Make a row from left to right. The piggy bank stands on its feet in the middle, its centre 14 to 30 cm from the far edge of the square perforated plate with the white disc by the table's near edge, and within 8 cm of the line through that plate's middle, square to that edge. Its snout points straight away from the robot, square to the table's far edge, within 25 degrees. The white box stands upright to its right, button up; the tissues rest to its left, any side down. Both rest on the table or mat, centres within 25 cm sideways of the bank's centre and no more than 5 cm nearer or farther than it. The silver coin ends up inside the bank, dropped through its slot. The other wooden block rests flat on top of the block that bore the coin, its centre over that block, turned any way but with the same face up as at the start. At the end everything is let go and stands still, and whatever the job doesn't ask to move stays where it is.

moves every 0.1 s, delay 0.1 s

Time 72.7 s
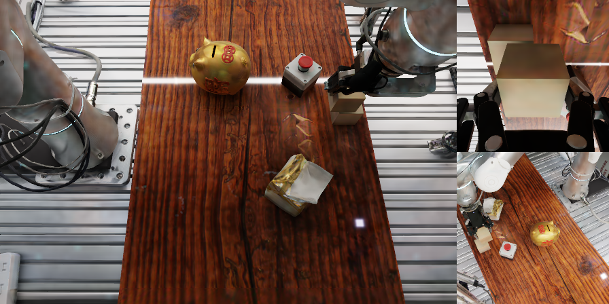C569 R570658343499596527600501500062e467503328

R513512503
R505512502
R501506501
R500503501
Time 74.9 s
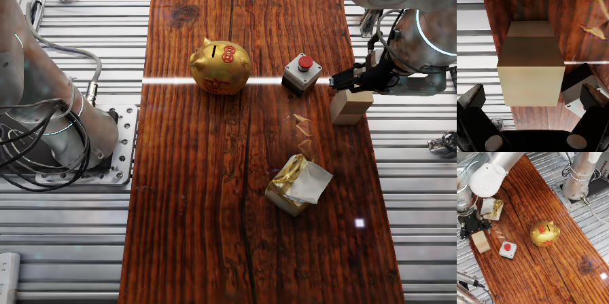C569 R574658345500596527600500500093e470506330

R469492531492475499500
R460503538489466498500
R454511544489465497500
R451514542490467497500
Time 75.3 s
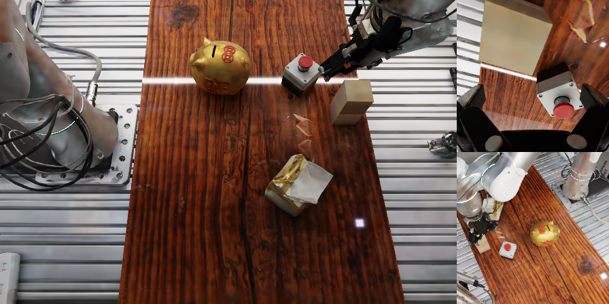C569 R565655355497599514593498536093e463501334

R456514532492474497500
R462512526494479498500
R473509515495485499500
R481507510497490499500
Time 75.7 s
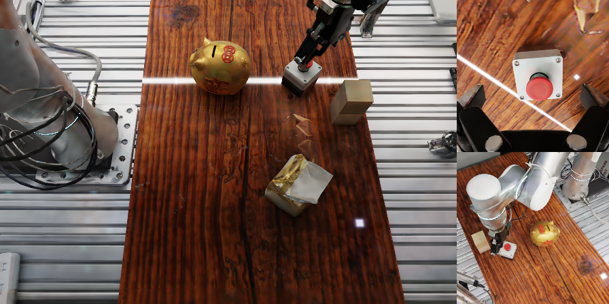C569 R550658368499600501574500568093e455498338

R490504504499495499500
R495502500
hold
hold
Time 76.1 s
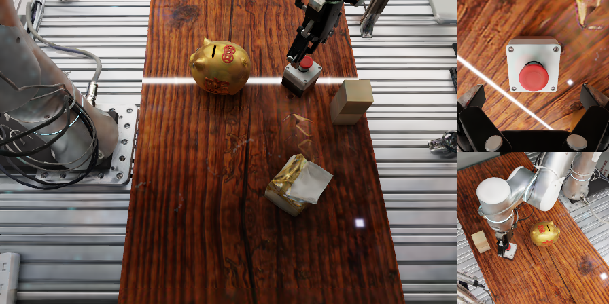C569 R548659369500600500571500571093e454497339

hold
R500508500
R500515500
R497525498
R496530498
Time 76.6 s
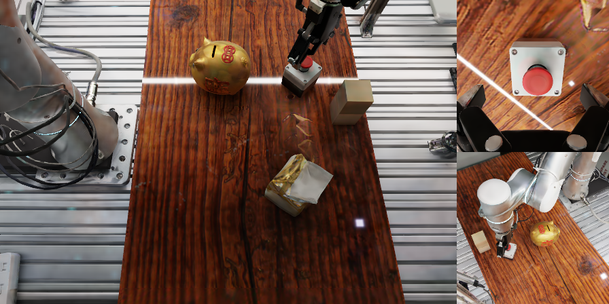C569 R549663369501600501570499571093e456499341

R495530498
R495529498
R496523499
R496519499
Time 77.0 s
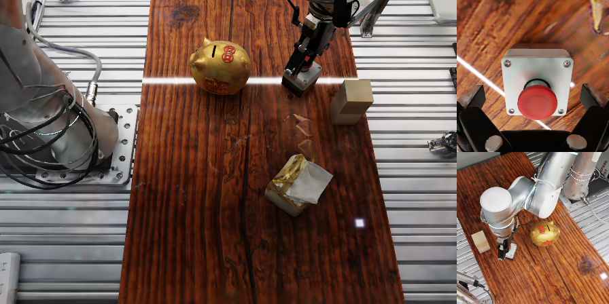C569 R549672369501600500571499571093e461502343

R497511500500501501488
R497506500500501501488
R498502501500500500478
R499500501500500500489
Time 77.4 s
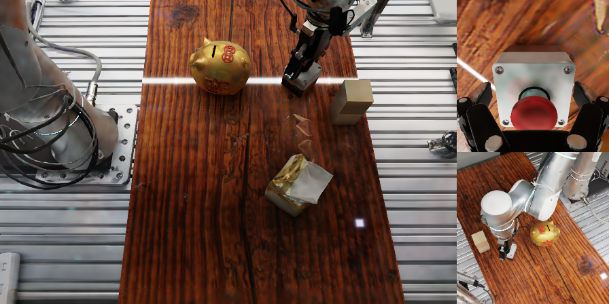C569 R548675369500600500571500571081e463504345

R499500500500500500484
R499500500500500500493
R500499500500500500477
R500499500500500500477
